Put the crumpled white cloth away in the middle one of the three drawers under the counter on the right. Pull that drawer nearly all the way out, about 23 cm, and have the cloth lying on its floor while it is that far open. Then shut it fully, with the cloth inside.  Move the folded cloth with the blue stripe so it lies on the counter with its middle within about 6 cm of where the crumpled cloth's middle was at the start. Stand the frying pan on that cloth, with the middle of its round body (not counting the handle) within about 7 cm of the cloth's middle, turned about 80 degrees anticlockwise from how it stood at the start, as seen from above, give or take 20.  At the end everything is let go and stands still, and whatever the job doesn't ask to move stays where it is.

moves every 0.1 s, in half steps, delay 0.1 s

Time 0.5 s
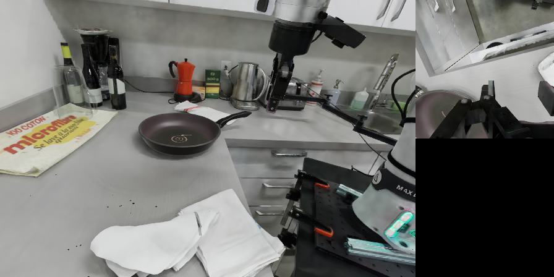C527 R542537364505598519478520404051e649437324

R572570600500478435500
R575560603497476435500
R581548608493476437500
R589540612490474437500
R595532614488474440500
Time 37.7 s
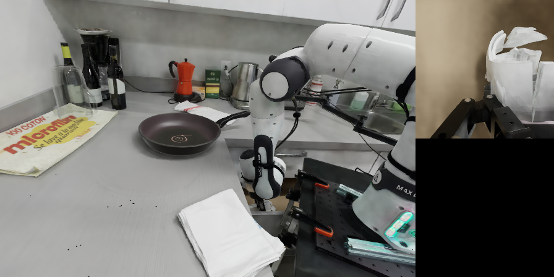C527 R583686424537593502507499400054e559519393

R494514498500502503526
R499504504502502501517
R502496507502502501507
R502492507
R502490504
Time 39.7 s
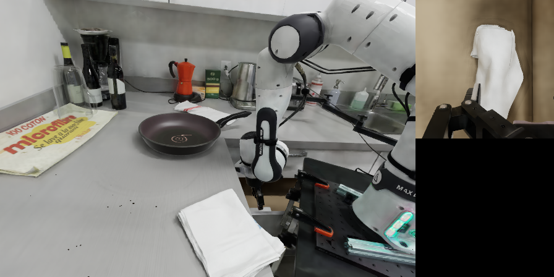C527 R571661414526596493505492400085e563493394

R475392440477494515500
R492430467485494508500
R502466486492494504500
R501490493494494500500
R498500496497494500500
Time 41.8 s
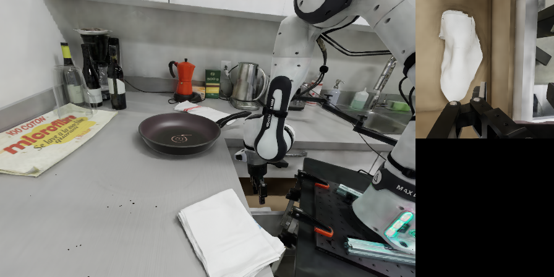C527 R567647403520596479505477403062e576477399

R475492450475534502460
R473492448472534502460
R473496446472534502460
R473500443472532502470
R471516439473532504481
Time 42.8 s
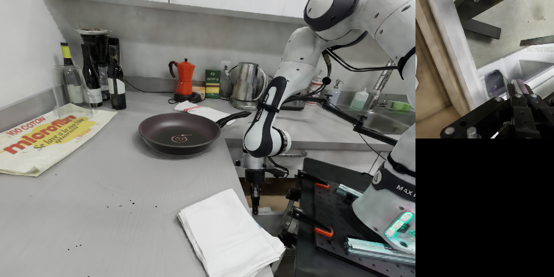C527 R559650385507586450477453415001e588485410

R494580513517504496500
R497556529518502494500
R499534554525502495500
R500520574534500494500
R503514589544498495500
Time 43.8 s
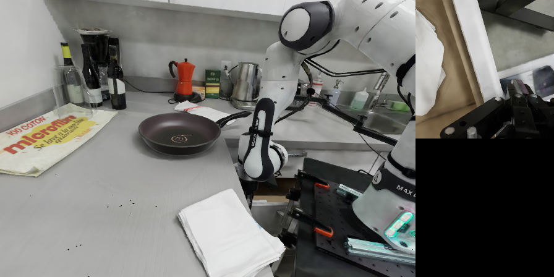C527 R557664402511598483480486403000e568494399

R505494630561494499500
R503496626561494499500
R500498623561492499500
R499500625561492499500
R498500626561490499500
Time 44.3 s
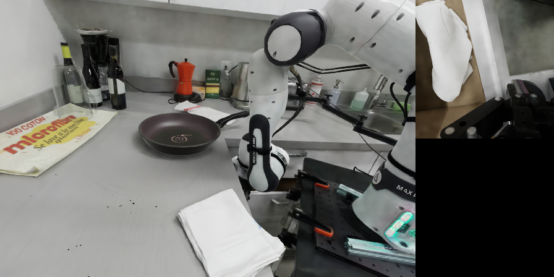C527 R558663420513598516486518403000e552499382

R496498628560490501500
R496496625556490502500
R494494621553490503500
R495492611547492503500
R494492603541492504500
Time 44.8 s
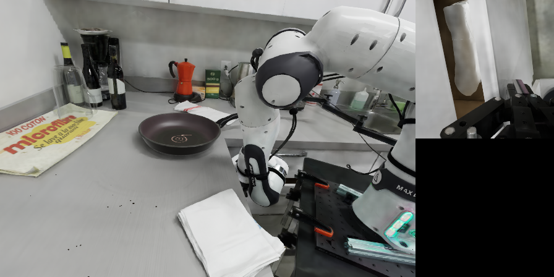C527 R558664435513590543492544410000e543514365

R493490589535492506500
R492488580532494506500
R492486572526494506500
R491484566526494506500
R490484555522496505500
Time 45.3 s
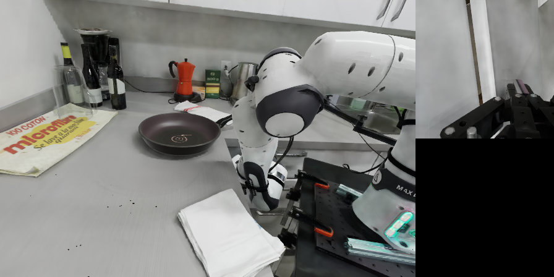C527 R558665445511583555495556417001e542525358

R491482545519496506500
R492482538516498506500
R490482533513498506500
R491480532513498506500
R491480532512498505500
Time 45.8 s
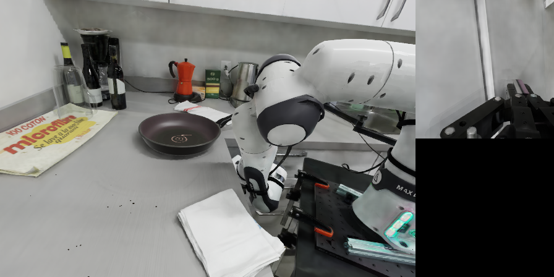C527 R558666447511581558495558419001e543528356

R491480529512498505500
R492482525509498505500
R493486520507498504500
R494486519
R494486519
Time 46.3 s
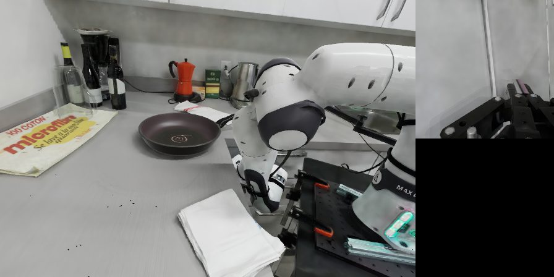C527 R558665449509579560495561421000e543530355

R494486519
R494486519
R494486519
R496486517
R496486517
R494486519
R494486519
R494486519
R504478493496508499540
R513468469490514497540
R524450450483522496540
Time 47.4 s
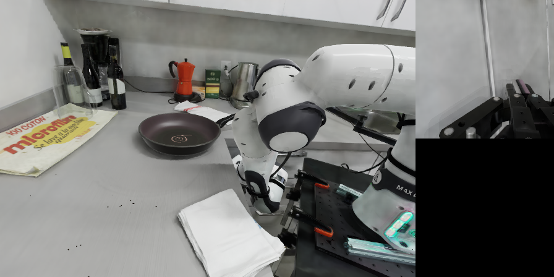C527 R558665448509579560494561421008e543529354

R534430435477528493540
R543416421471534494536
R548408407465536494526
R546404390460534495516
R538404375453530497507
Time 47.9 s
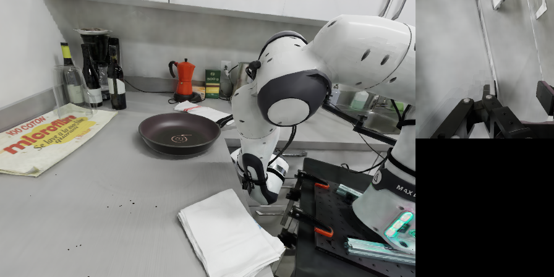C527 R562654443519583553483556419055e541514355

R527398366449522499500
R517392362448514503500
R507382362445506506500
R501376362445502509500
R493368363446496512500
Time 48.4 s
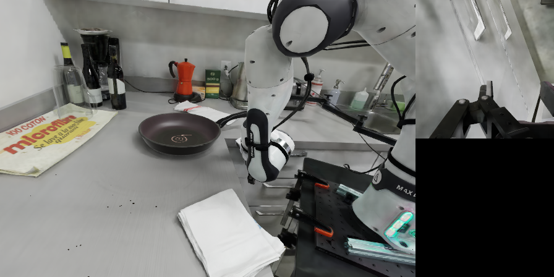C527 R566638430525591532470539413059e548484360

R484362364446490514500
R478358358447484516500
R474356357449480517500
R469354351453474515500
R466354348457468514500
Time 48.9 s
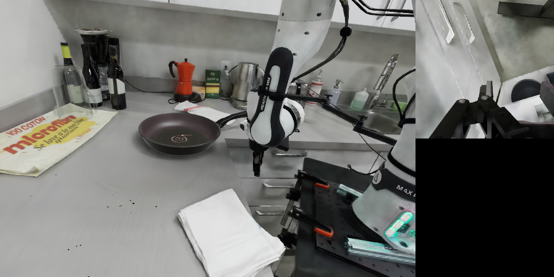C527 R562617414519598509470514406059e568455363

R461356341461460512500
R460358337466454513500
R456364332471448512500
R456368329477442512500
R460378325481440513500
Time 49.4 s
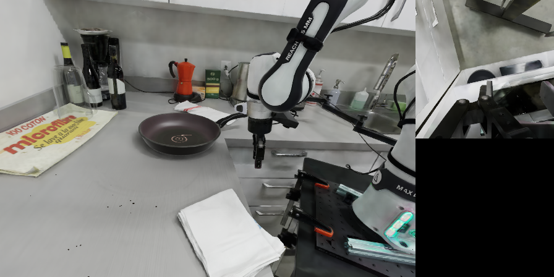C527 R551595392512599493489494401059e594436355

R464386323487438512500
R472400322491438516500
R480412323497438519500
R487428324502440520500
R494440325505442522500
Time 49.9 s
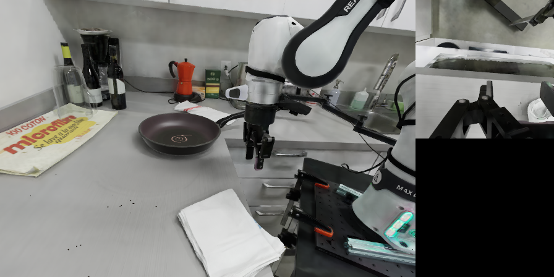C527 R539577362505599489522489403059e615430347

R500454343508448522500
R503464361508456522500
R506472387507464519500
R507478409504470517500
R512486442504478511500
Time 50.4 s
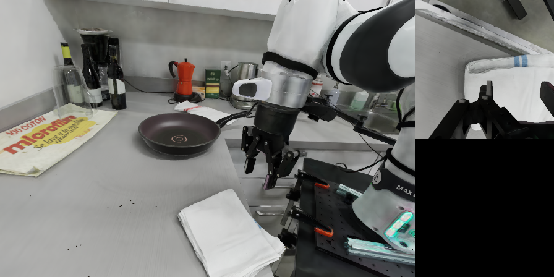C527 R534570335495600493548496413059e626430344

R517492467502486507500
R520496486503490503500
R521498491503492503500
R521498491503492503500
R521498491503492503500
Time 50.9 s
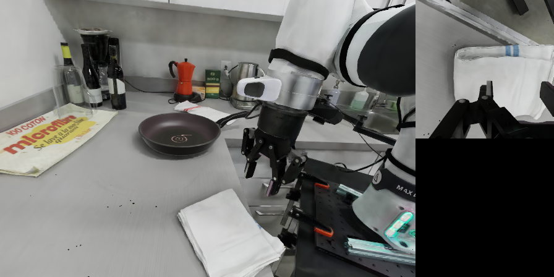C527 R533569330492599493553498415059e628430343

R518496494503494503500
R514496499
R507496504
R502498507
R499500507
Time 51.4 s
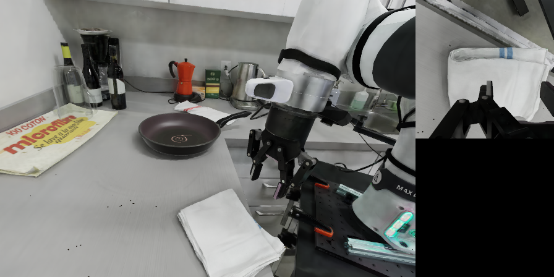C527 R536568329491599493555499416059e631431343

R498502506
R497502503
R497502503
R497502500
hold
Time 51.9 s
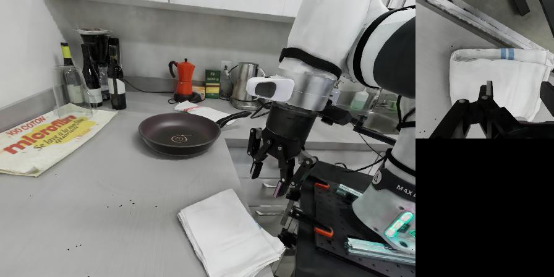C527 R536568330491599494555500416059e632431343

hold
hold
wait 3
R496500499
R496500499
R496500499
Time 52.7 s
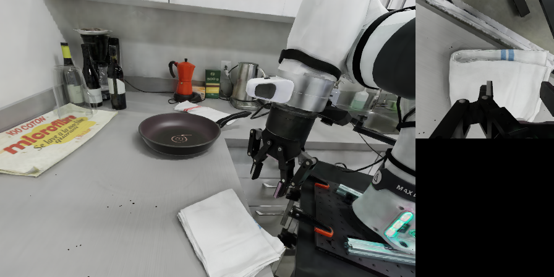C527 R536568330491599494555500417059e631431343

hold
hold
hold
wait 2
R517522511504500493500
R533546520510500485500
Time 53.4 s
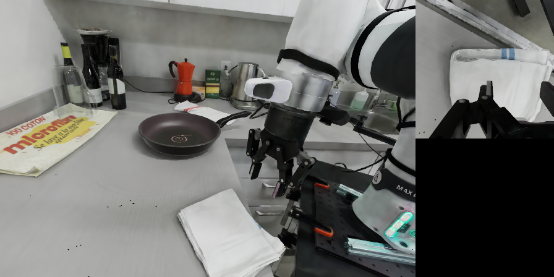C527 R536569330491599494555500417059e629430343

R551582533516502475500
R566610540519504469500
R557618532516504472500
R540616524511504481500
R515602507505504488500
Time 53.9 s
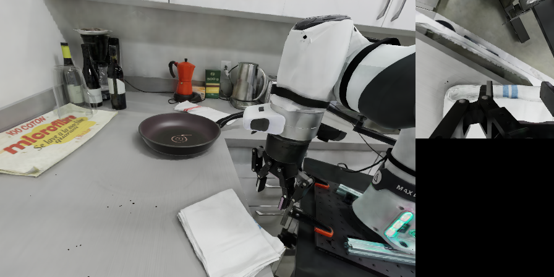C527 R544583335505600504555500417059e616430340

R497590497501504493500
R468560486
R447536476498502499500
R424518469499502502500
R412508465498502506500
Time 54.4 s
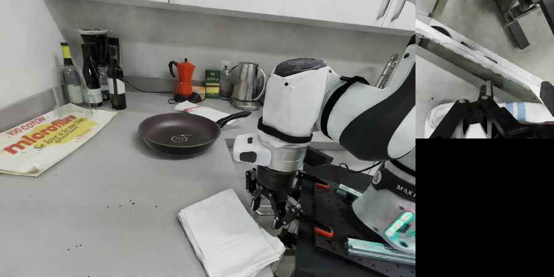C527 R542596334508600504555499416059e596434340

R400506460498502506500
R394506455495504506500
R394508455495504506500
R400510454493504505500
R415510462495504503500
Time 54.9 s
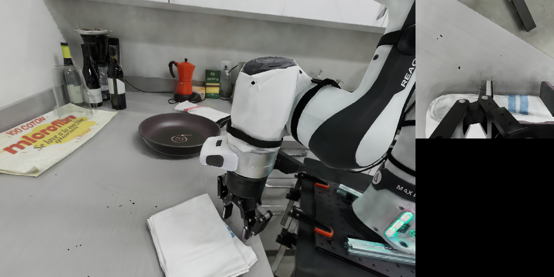C527 R521596326502600502556501417059e585438338

R426508466496504502500
R444506473
R454504477497504500500
R472500484
R486498491
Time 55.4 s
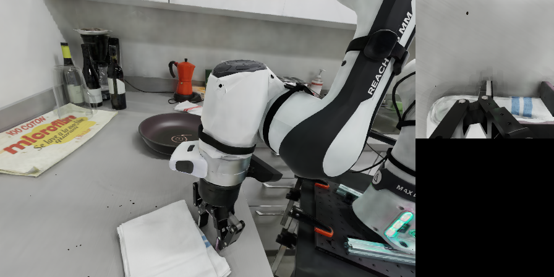C527 R510598321498600500556501417059e578442338

R497498495500504497500
R503496497500504497500
R505496497500504497500
R505496497500504497500
R504496498
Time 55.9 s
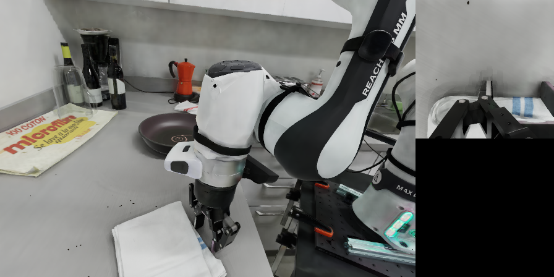C527 R509598320498600499555500417059e577443338

R503496500
R502496501
R500496506
R500496506
R500496506
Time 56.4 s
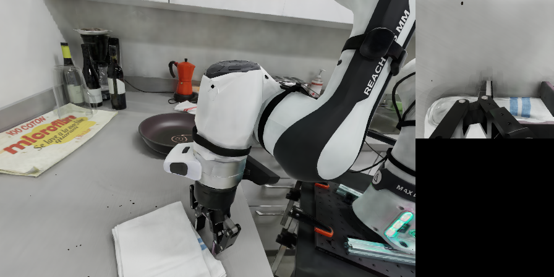C527 R509598320500600499554499416059e577443337

R499496504
R500496503
hold
hold
hold
hold
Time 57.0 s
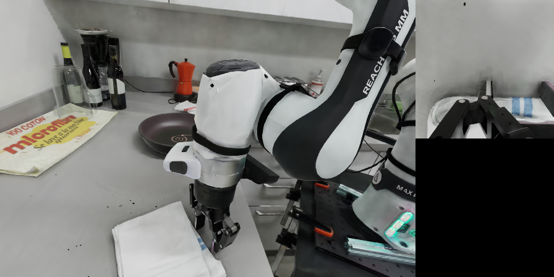C527 R509597320499600499554500416059e578443337

hold
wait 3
R509474505
R515446507
R513416540498508499500
R514394570498514499500
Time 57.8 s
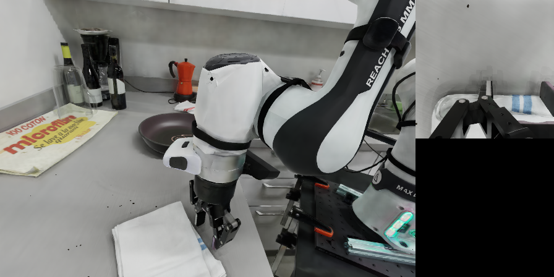C527 R509594321500600500554500416059e581441338

R508402611498522499500
R503416639500528500500
R499436656500530500500
R495448661498532499500
R492454658497534497500
